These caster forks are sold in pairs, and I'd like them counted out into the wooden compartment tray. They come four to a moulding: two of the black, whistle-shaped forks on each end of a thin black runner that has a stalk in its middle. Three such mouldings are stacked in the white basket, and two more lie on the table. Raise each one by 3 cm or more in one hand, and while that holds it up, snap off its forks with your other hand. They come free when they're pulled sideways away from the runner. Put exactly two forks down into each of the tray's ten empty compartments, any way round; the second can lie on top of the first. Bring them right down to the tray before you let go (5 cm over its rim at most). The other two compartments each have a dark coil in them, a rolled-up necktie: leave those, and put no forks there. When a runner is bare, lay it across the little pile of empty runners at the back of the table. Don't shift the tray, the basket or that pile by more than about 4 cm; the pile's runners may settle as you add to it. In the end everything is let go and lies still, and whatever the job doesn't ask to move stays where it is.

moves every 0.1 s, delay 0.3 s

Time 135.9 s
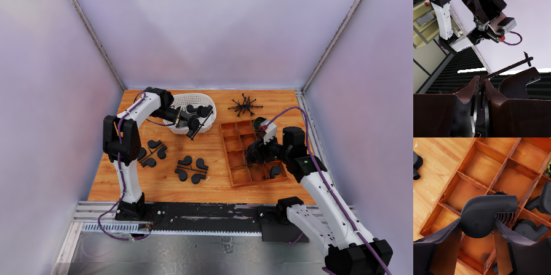C559 R550675336450561562579505560040 L489648352594519470535454582004

R543530471475510485490
R540529472478508486490
R532523477482506489490
R523522482487504492490
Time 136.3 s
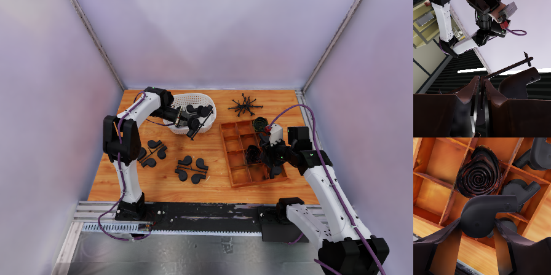C559 R562681329466579551586504551040 L489648352594519470535454582004

R515522486490503495490
R511523489492503496490
R510525489492503497490
R508525489493503498490
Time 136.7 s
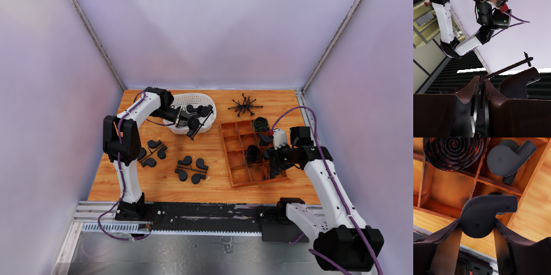C559 R571686324479589540589501545040 L489648352594519470535455582004

R507522492494503499490
R507520494496502499490
R506520494496502499490
R506521494496502499490
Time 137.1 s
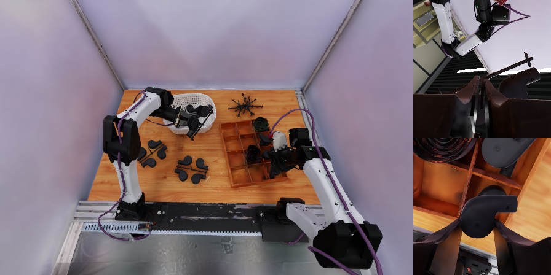C559 R573690322482592536590500543040 L489648352594519470535455582004

R505519494496502500490
R504516495496502500490
R503513495497502501490
R502512495497502501490
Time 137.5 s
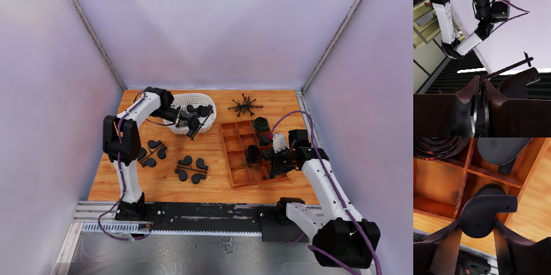C559 R574693321484592535590499543040 L489648353594519470535455582004

R502511494497501501490
R502511494497501501490
R501510494497501501490
R499506497
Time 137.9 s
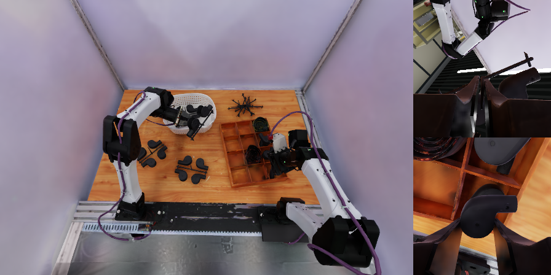C559 R575694322485593534591499542040 L489648353594519470535455582004

R499502499
hold
hold
hold
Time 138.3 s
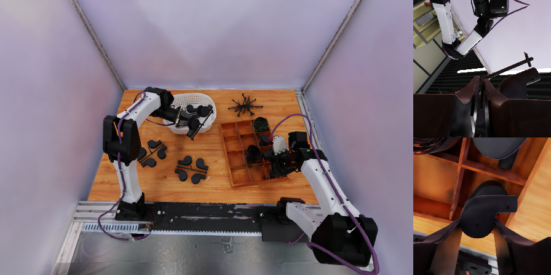C559 R575696320485594532591500541040 L489648353594519470535455582004

hold
R497508501
R496516502
R497515502500500500514
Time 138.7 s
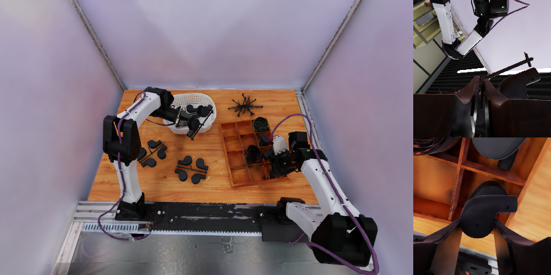C559 R576696320485593532591501541040 L489648353594519470535454582004

R498509503500500500510
R499501505502500500510
R498499505
R498499502
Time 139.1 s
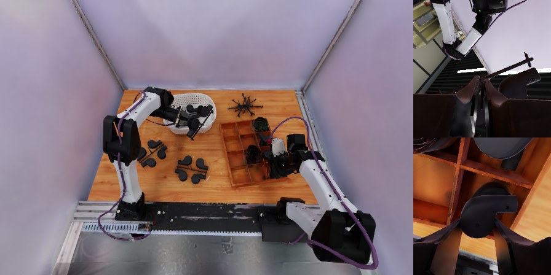C559 R575701319485594531591502541045 L489648353594519470535454582004

R498499501
R497483500
R497467500
R485449503505498504500
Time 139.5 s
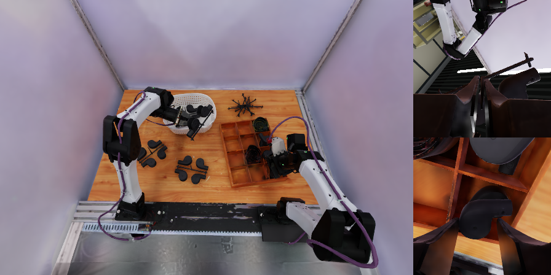C559 R575701321485593532591501541050 L489648353594519470535454582004

R474437505510496507500
R460437502513494511500
R452440499513493513500
R449445500514493515500
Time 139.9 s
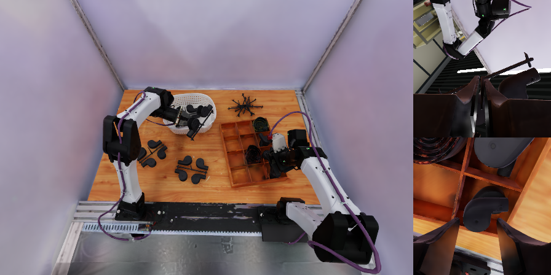C559 R573692323483592535590500543050 L489648353594519470535454582004

R448447502515493515500
R449447505516494516500
R449444510519494517500
R449442515521495517500
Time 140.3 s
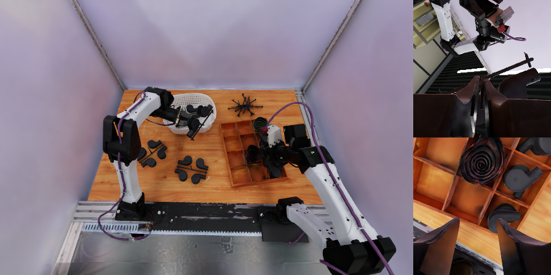C559 R559676325469583547584501554050 L489648353594519470535454582004

R449441518523495518500
R449439520524496518500
R450436522525496519500
R450433523526497519500
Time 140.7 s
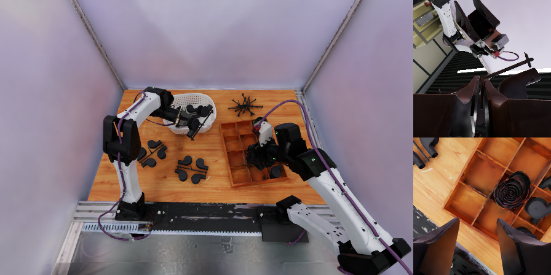C559 R542665325452571551576505565050 L489648353594519470535454582004

R449432524526497520500
R447432525526496520500
R447432525526496521500
R446429525527496521500
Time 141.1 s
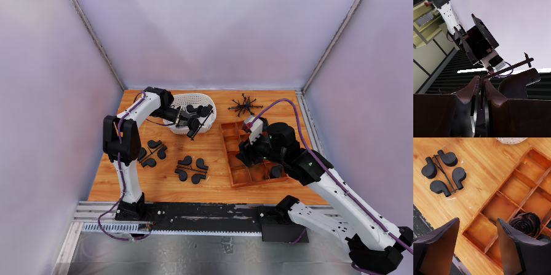C559 R526653327437553556568503573050 L489648353594519470535454582004

R462439520522499518500
R462436520522498519500
R465439519521498518500
R463440519521497517500
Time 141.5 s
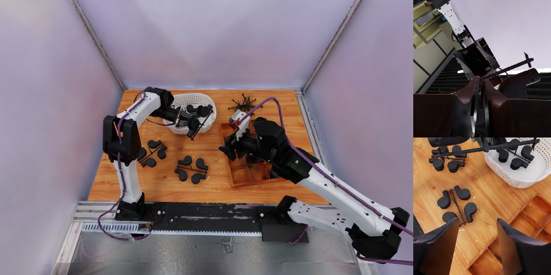C559 R510643331425534557560499580050 L489648353594519470535454582004

R465446516520497515500
R473449514518498514500
R483454510515500512500
R486458509513500511500
